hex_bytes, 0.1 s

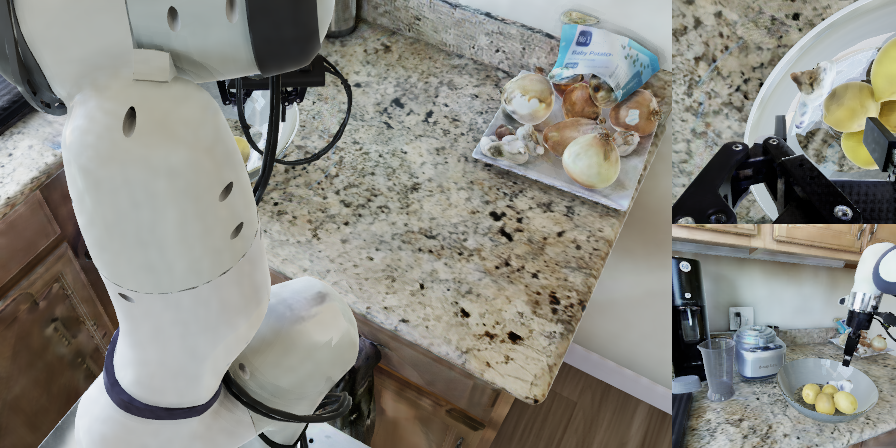R -118 708 782, -10 99 4, -98 -10 -16, 60. Camera 846, 0 78 62, 100 0 0

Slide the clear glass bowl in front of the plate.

8267BE7F07807C88A2507
